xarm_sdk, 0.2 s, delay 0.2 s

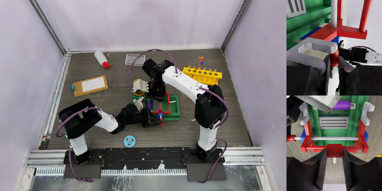R 280 -90 135, 0 18 -98, 100 -1 0, 30. L 165 -88 80, 25 -91 -34, -1 -35 94, 16. Camera -171 -29 950, 50 2 -87, -1 -100 -3
right.set_servo_cartesian([280.3, -89.7, 135.4, 179.8, -10.3, 89.6])
right.set_gripper_position(292)
left.set_servo_cartesian([164.9, -88.0, 79.6, 109.8, -5.7, 13.6])
left.set_gripper_position(155)

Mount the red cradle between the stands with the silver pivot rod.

right.set_servo_cartesian([279.1, -88.4, 136.4, 180.1, -10.8, 89.9])
right.set_gripper_position(275)
left.set_servo_cartesian([166.0, -84.2, 79.6, 107.0, -11.7, 33.1])
left.set_gripper_position(134)
